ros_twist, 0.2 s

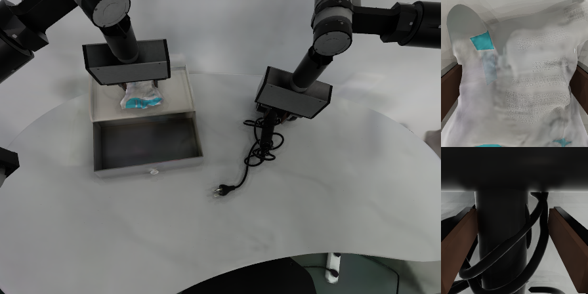R 492 -35 51, 16 -7 -98, -40 -91 0, 44. L 577 303 93, 37 -1 -93, 8 -100 4, 65. Camera 165 241 570, 43 -20 -88, -15 -98 14

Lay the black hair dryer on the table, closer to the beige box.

right_twist: {linear: {x: 0.002, y: -0.001, z: -0.002}, angular: {x: 0.00, y: 0.01, z: 0.00}}
right_gripper: {position: 0.074}
left_twist: {linear: {x: 0.000, y: 0.000, z: -0.003}, angular: {x: 0.00, y: 0.00, z: 0.00}}
left_gripper: {position: 0.074}
